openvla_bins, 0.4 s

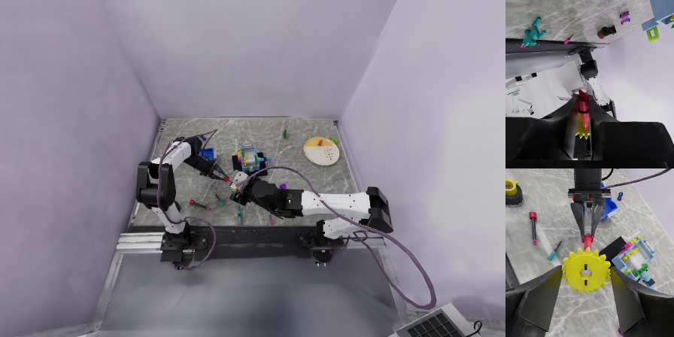R -56 65 781, -74 -34 57, 49 -86 13, 65. L -126 42 889, 74 49 47, 48 -86 14, 13. Camera 937, 2 -53 -85

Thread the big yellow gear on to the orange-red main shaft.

128 128 128 127 128 128 71 128 128 128 128 128 128 0
